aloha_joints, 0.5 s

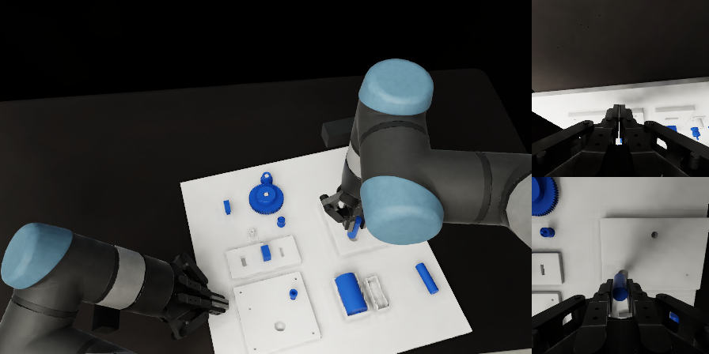R joints -185 -73 113 -129 -90 -19, 531 -159 82, -1 1 -100, 24 -97 -1, 15. L joints -203 -65 139 -185 -127 -124, 417 61 33, 5 -67 -74, 100 7 0, 1. Camera 153 -10 755, 57 -1 -82, -2 -100 0
[-3.540, -1.137, 2.419, -3.237, -2.214, -2.161, 0.02, -3.227, -1.281, 1.968, -2.246, -1.567, -0.328, 0.18]

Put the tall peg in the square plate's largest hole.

[-3.540, -1.137, 2.419, -3.237, -2.214, -2.161, 0.00, -2.941, -1.442, 2.096, -2.063, -1.567, -0.035, 0.00]
